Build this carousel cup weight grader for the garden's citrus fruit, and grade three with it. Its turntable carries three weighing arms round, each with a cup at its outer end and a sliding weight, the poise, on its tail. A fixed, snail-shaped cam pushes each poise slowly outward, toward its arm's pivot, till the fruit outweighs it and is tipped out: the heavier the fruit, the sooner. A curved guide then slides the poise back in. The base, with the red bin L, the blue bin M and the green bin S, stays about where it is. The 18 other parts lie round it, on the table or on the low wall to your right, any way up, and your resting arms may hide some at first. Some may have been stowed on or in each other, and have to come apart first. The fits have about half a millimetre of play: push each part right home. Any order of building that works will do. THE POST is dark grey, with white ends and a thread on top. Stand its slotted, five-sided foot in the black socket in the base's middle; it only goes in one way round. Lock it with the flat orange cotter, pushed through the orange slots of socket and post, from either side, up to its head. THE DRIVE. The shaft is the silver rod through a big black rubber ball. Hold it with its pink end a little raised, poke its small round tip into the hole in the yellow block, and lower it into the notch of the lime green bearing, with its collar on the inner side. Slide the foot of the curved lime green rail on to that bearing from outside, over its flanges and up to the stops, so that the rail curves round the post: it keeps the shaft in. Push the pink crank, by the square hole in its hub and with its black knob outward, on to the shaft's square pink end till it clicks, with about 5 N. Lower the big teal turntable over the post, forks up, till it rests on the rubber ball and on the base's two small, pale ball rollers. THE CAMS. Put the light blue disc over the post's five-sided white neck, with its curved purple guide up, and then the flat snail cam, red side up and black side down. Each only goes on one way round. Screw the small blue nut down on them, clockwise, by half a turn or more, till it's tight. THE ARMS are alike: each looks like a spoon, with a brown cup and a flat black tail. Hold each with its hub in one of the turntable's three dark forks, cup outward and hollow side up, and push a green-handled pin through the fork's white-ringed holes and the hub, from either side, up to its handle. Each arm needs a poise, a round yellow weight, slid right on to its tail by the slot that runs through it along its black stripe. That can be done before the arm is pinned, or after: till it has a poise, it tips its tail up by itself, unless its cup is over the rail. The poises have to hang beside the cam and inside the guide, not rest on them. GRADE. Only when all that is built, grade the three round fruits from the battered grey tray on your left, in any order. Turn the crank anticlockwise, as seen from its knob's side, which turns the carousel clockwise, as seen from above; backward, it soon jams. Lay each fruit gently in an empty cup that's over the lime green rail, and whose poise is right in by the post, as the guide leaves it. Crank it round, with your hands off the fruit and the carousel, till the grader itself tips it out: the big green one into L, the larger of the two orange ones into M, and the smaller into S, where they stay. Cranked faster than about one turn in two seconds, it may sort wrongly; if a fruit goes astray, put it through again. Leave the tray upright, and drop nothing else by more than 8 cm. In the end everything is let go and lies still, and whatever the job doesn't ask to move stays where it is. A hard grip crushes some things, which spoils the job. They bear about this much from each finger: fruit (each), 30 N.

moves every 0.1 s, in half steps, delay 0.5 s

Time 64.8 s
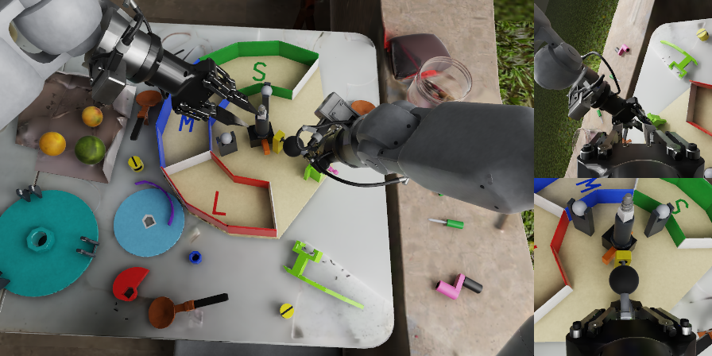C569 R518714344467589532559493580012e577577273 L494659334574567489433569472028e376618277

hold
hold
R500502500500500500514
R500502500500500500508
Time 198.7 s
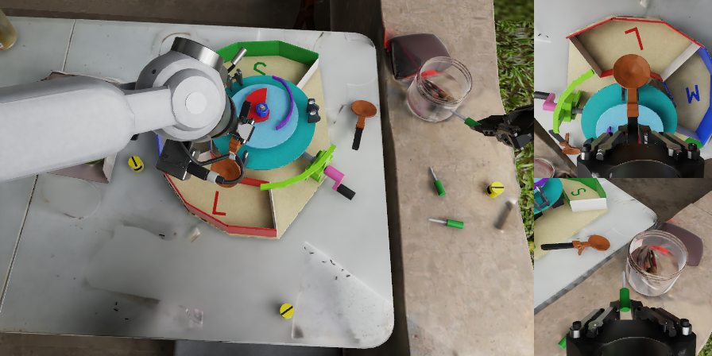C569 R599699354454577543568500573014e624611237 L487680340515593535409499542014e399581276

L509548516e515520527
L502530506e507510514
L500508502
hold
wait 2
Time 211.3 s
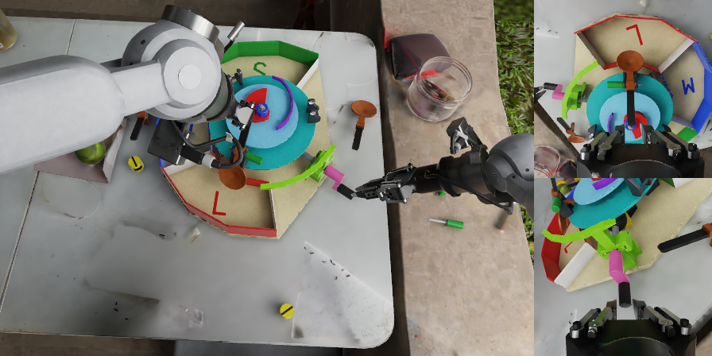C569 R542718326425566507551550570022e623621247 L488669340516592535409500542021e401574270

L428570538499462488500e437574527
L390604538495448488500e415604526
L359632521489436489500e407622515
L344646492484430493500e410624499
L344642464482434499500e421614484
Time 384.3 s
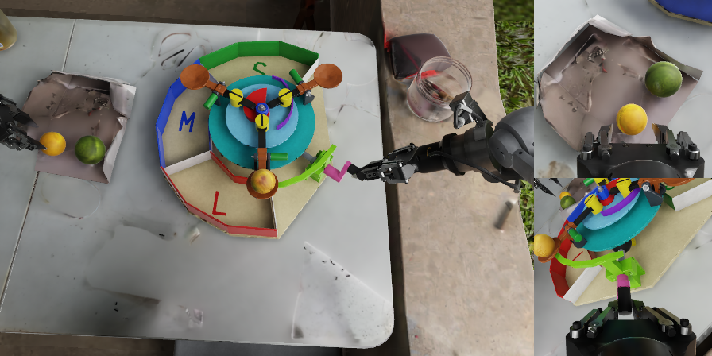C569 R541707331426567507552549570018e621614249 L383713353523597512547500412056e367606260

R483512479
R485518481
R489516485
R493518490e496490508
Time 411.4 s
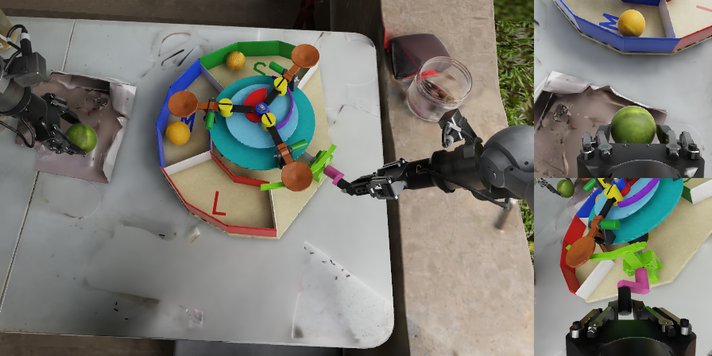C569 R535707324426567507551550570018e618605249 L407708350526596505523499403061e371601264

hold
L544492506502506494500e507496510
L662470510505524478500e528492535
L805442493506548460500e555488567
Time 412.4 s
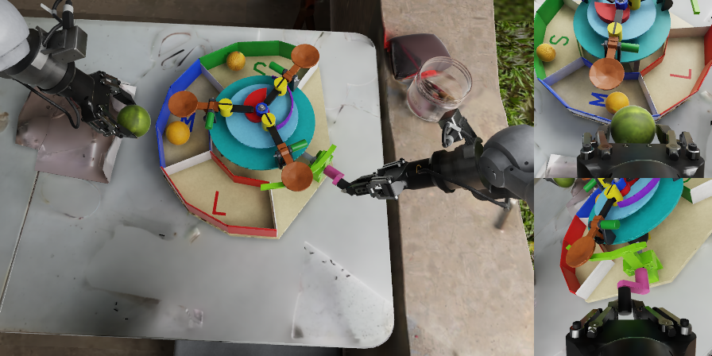C569 R535707324426567507551550570018e618605249 L443693350543590502504500400061e378597269

L589474442497518486500e525502521
L519494489
hold
hold
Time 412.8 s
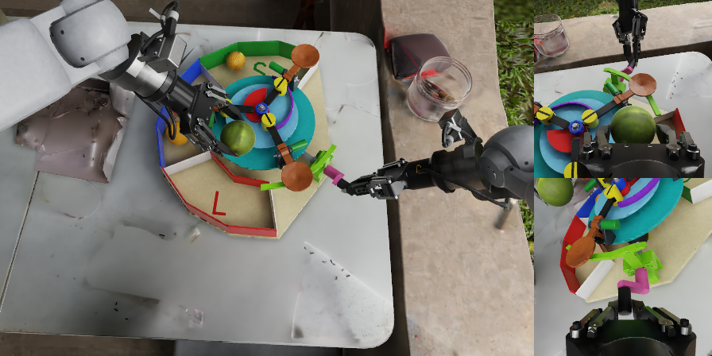C569 R535707324426567507551550570018e618605249 L491682336563577487479500402061e388596280

hold
L522522495e507512512
L561560483e522538537
L572572470e528546543
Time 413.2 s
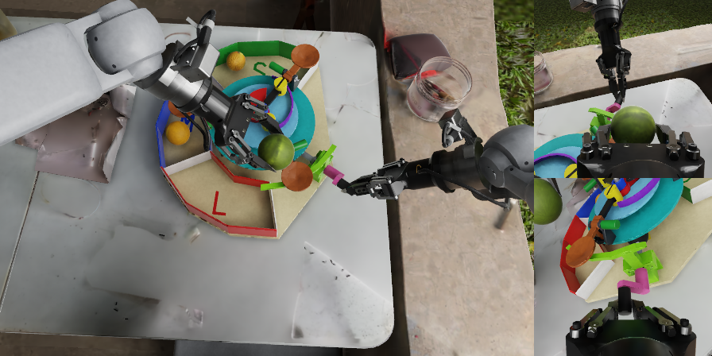C569 R535707324426567507551550570018e618605249 L505677327567571479470500404061e392598284

L543538472e517526525
L514506491
L504496502
hold
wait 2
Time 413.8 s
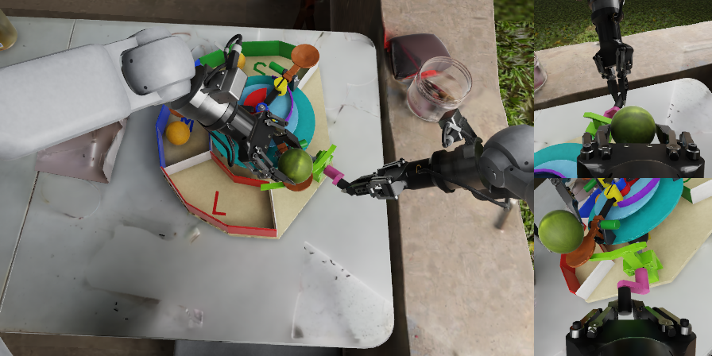C569 R535707324426567507551550570018e618605249 L514687325567571480471500404061e395603288

L502502500
L500508500
L500510500
L500510500
L498512500
L498514500
L498512500
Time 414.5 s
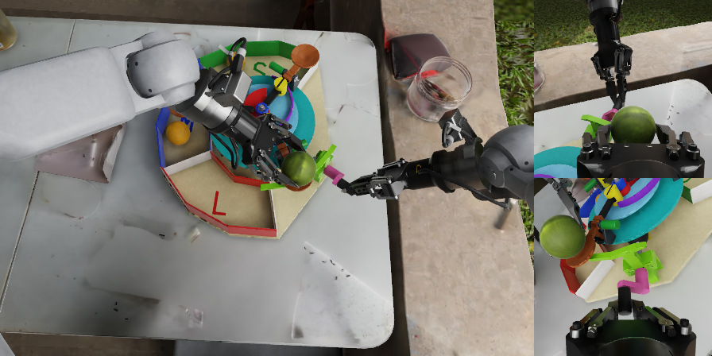C569 R535707324426567507551550570018e618605249 L515688324568571479471500404061e395604289

L498506498
hold
hold
hold
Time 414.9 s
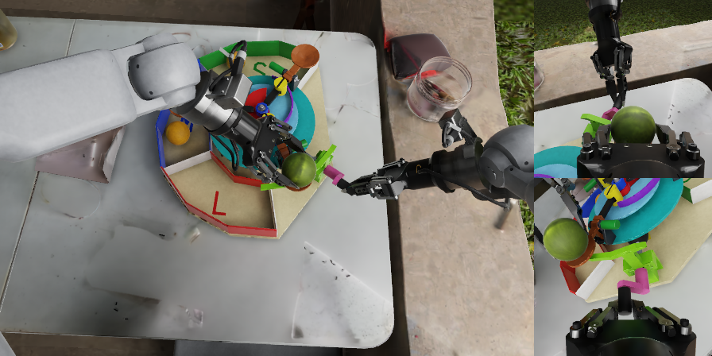C569 R535707324426567507551550570018e618605249 L515689324568571479470500404061e395605290

hold
hold
L500502500498500500514
L500500500498500500513
L500500502500500500509
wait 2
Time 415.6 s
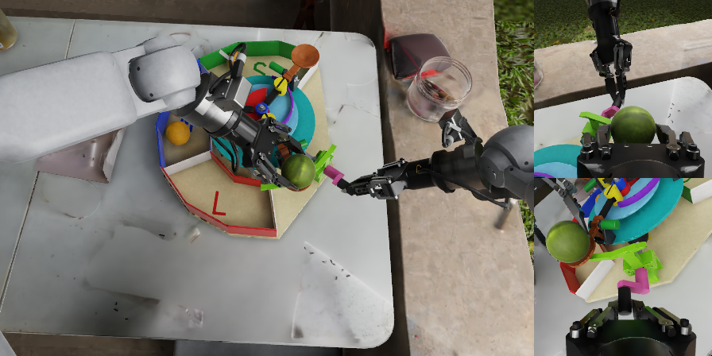C569 R535707324426567507551550570018e618605249 L515690324568571479470500404061e395605290

hold
hold
hold
hold
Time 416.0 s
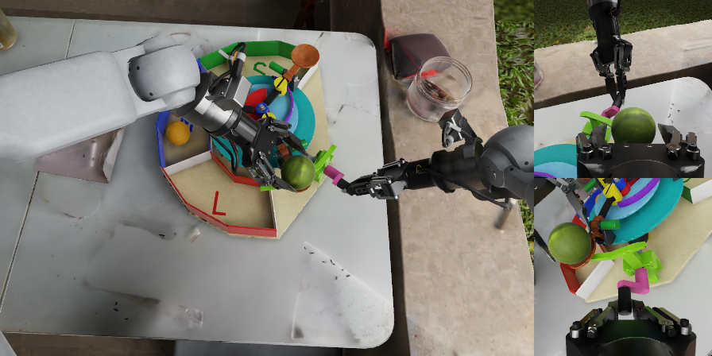C569 R535707324426567507551550570018e618605249 L515690324568570479471500404073e395605290

L488488503
L478476507
L471468513
L469468512
L469468512
L469468514
L481480511
L494492506
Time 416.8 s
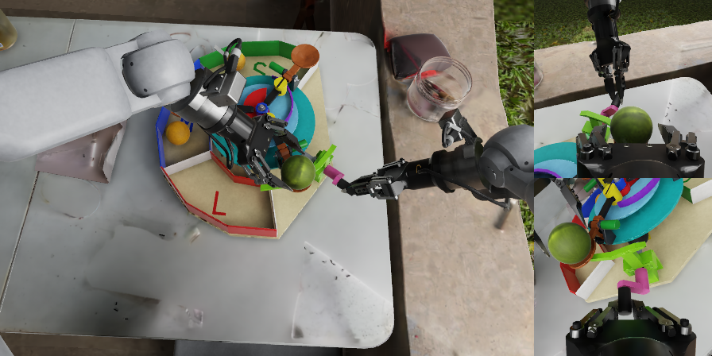C569 R535707324426567507551550570018e618605249 L513688325568570478470499405073e394604288

L498500500
hold
L440494543503488510500e483486479
L310470623507460528500e451464437
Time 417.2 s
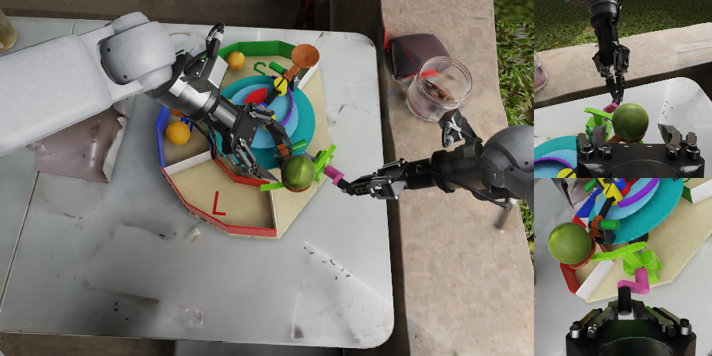C569 R535707324426567507551550570018e618605249 L507682326568570478470500405073e391602285

L205432667506436536500e429454402
L304442606505456520500e453472434
L379456554502472508500e474486459
L443484513498488506500e489494481
L469488516502492502500
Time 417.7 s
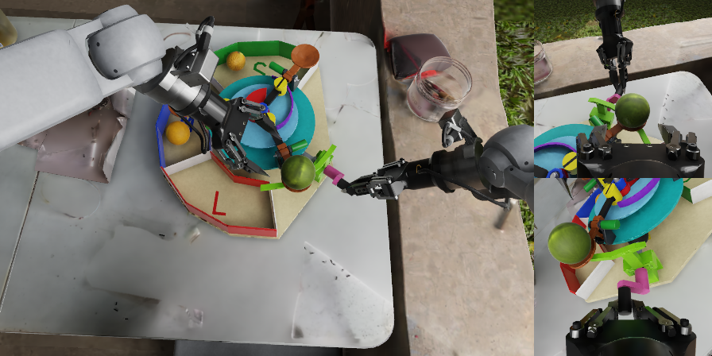C569 R535707324426567507551550570018e618605249 L497681332564575483476498403073e389600282

hold
hold
hold
R494510496
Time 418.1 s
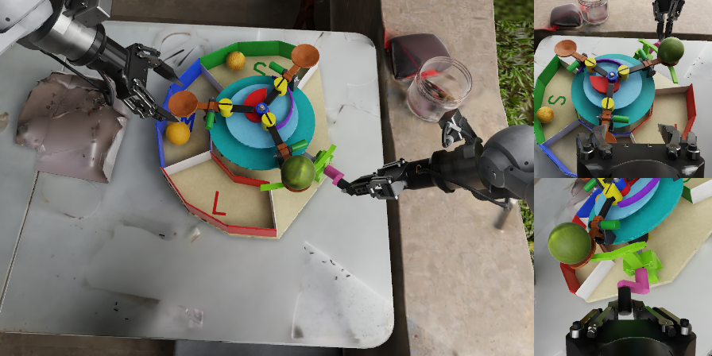C569 R535707324426567507551550570018e618605249 L460672351554584501504498400073e380595270

R491518490
R491520488
R494520494
R496526496
R498522496
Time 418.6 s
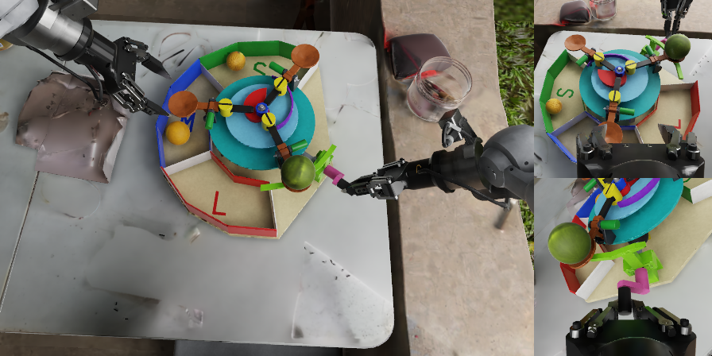C569 R535708323426567507551550570018e618605249 L458671352554584502506499400073e379595269

R500522502
R504526506
R504524506
R507520510
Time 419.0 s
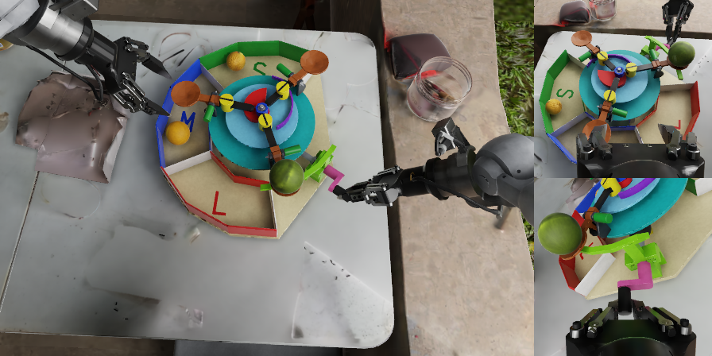C569 R534712321426566507551550570018e618606250 L458671352554584502506499400073e379595269

R511522515
R509518514
R513514519
R515514521
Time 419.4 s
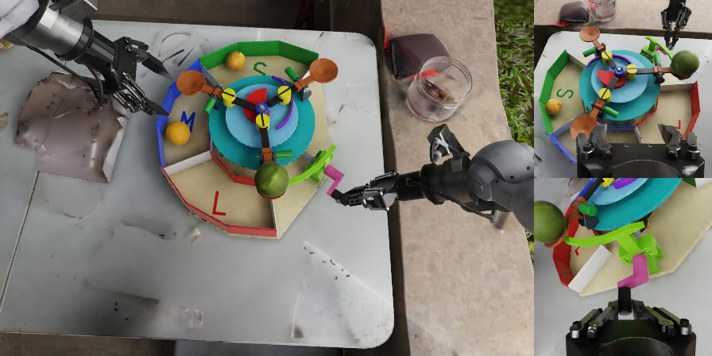C569 R534716321426566507551550570018e617608253 L458671352554584502506499400073e379595269

R515512521
R517506523
R519502525
R517500525
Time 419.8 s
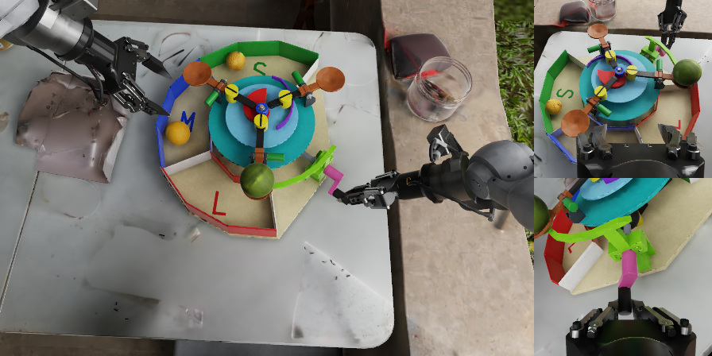C569 R535720323426566507551550570018e616609256 L458671352554584502506499400073e379595269

R517494525
R517488525
R515488525
R515480523
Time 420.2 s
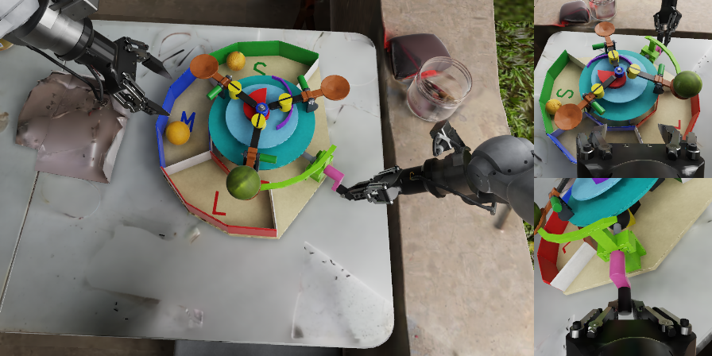C569 R538722326425566506551550570018e615610259 L458671352554584502506499400073e379595269

R513474523
R511466519
R507462514
R500462504
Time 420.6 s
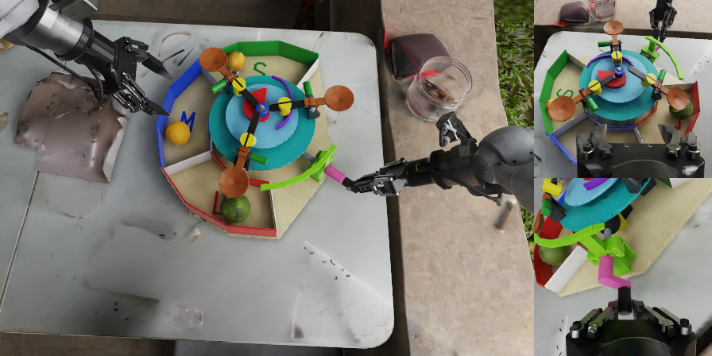C569 R541721330426567506551550570018e614610260 L458671352554584502506499400073e379595269

R496464498
R496478498
R500492500
hold
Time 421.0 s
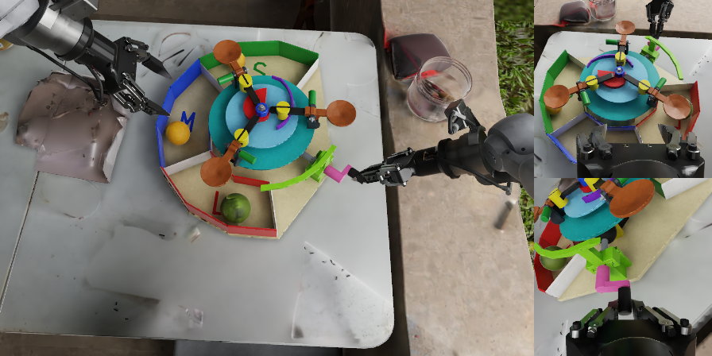C569 R543717333426567507551550570018e614609260 L458671352554584502506499400073e379595269

hold
hold
hold
hold
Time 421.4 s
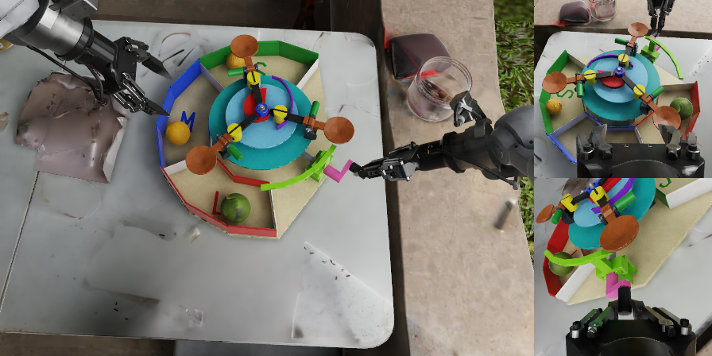C569 R542710333426567507551550570018e614606257 L458671352554584502506499400073e379595269

hold
R500500502500500500517
R500500502500500500517
R500500500500500500514
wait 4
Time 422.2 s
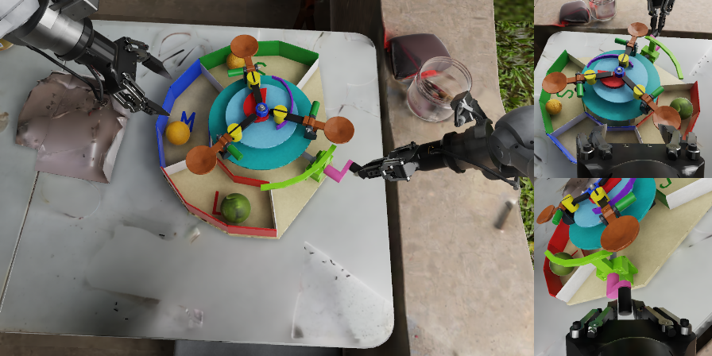C569 R542710333426567507551550570024e614606257 L458671352554584502506499400073e379595269

R526476497
R552454495
R568444499
R566446497
R540468500
R516492503
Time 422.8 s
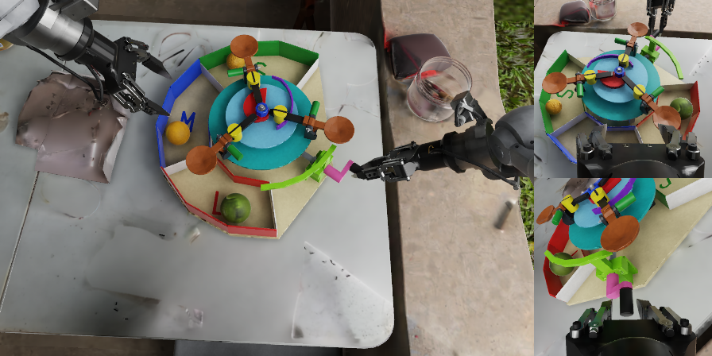C569 R543709333425566506551550570033e615606256 L458671352554584502506499400073e379595269

R502504498
hold
hold
hold
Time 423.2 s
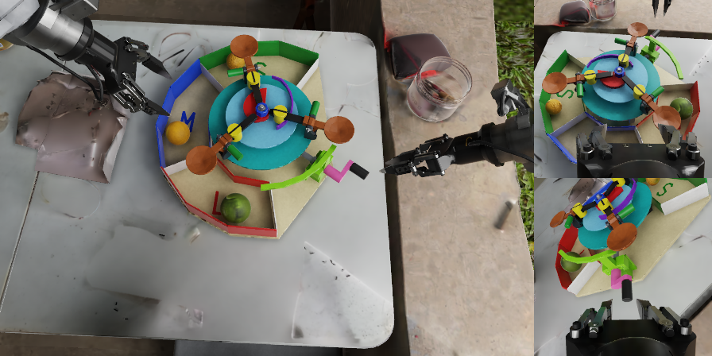C569 R554699332425566507551550570033e617604249 L458671352554584502506499400073e379595269

hold
hold
hold
hold
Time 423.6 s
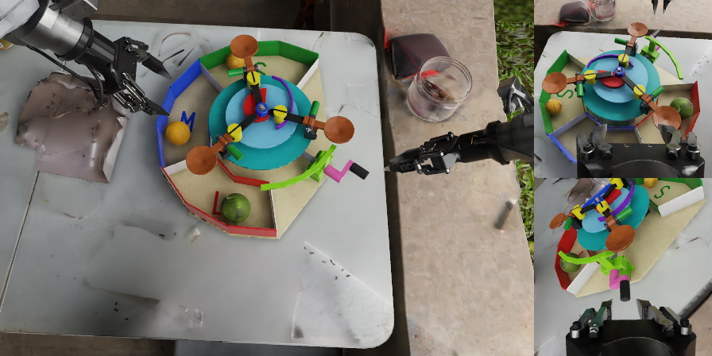C569 R555698332425566507551550570033e617603249 L458671352554584502506499400073e379595269

hold
hold
hold
hold
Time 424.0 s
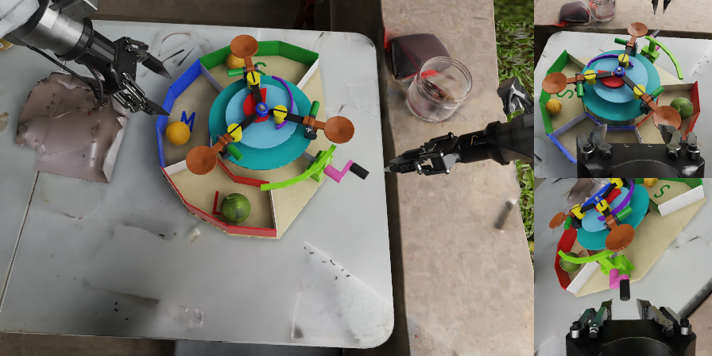C569 R555698332426566507551550570033e617603249 L458671352554584502506499400073e379595269

hold
hold
hold
hold
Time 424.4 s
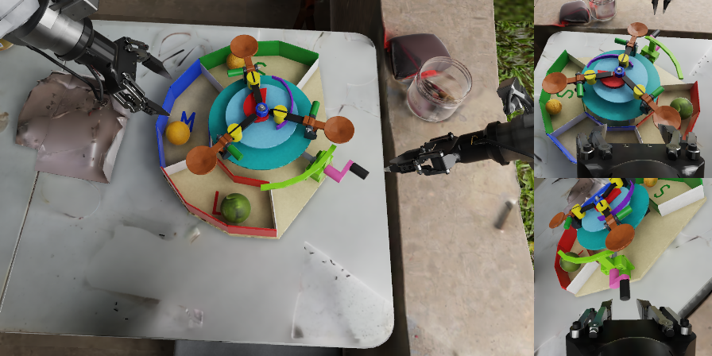C569 R555698332426566507551550570033e617603249 L458671352554584502506499400073e379595269

done
